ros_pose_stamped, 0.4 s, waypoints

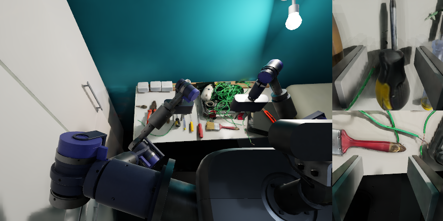R 417 -192 124, 0 0 -100, 0 -100 0, 40. L 468 145 21, 1 0 -100, 0 -100 0, 43. Camera -99 214 943, 56 0 -83, 0 -100 0
right_pose: {position: {x: 0.4173, y: -0.1917, z: 0.1241}, orientation: {x: 1.000, y: -0.002, z: 0.001, w: 0.000}}
right_gripper: {position: 0.0399}
left_pose: {position: {x: 0.4684, y: 0.1447, z: 0.0214}, orientation: {x: 1.000, y: 0.000, z: 0.003, w: 0.001}}
left_gripper: {position: 0.0430}

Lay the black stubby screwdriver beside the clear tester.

right_pose: {position: {x: 0.4189, y: -0.1933, z: 0.1245}, orientation: {x: 1.000, y: 0.001, z: 0.000, w: -0.001}}
right_gripper: {position: 0.0387}
left_pose: {position: {x: 0.4640, y: 0.1804, z: 0.0803}, orientation: {x: 1.000, y: -0.002, z: 0.001, w: 0.000}}
left_gripper: {position: 0.0410}
